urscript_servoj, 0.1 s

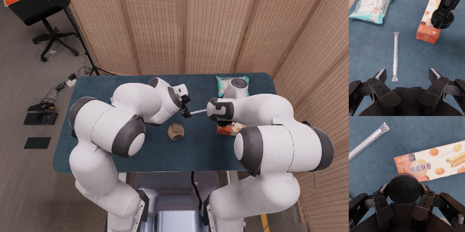R joints 14 -2 -14 -149 -1 146 -26, 438 -245 128, 0 0 -100, -30 -95 0, 62. L joints -25 9 -3 -135 -64 156 56, 492 -46 152, 16 -52 -84, -96 -30 0, 85. Camera -124 -10 1124, 50 4 -86, 6 -100 -1
servoj([0.2527, -0.0406, -0.2390, -2.5947, -0.0151, 2.5538, -0.4586]) # right
rq_move(70) # right
servoj([-0.4412, 0.1619, -0.0593, -2.3515, -1.1194, 2.7227, 0.9853]) # left
rq_move(0) # left

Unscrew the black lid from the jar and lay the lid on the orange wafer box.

servoj([0.2260, -0.0266, -0.2663, -2.5806, -0.0170, 2.5521, -0.5131]) # right
rq_move(190) # right
servoj([-0.4994, 0.2416, -0.0224, -2.2374, -0.8349, 2.7108, 0.6912]) # left
